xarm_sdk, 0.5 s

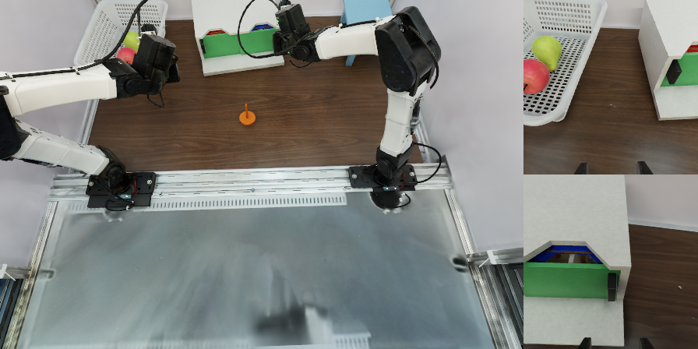R 456 -116 134, 84 14 -53, 17 -98 2, 29. L 317 255 171, 85 12 -51, 13 -99 -2, 30. Camera -291 -23 746, 39 -1 -92, -3 -100 0
right.set_servo_cartesian([456.0, -115.5, 133.6, 178.2, -57.9, 11.4])
right.set_gripper_position(279)
left.set_servo_cartesian([317.1, 255.1, 171.1, -178.1, -59.3, 6.0])
left.set_gripper_position(286)

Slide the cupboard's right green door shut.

right.set_servo_cartesian([450.6, -115.6, 136.1, 178.8, -58.9, 9.4])
right.set_gripper_position(287)
left.set_servo_cartesian([317.2, 255.3, 171.1, -178.1, -59.3, 6.0])
left.set_gripper_position(289)
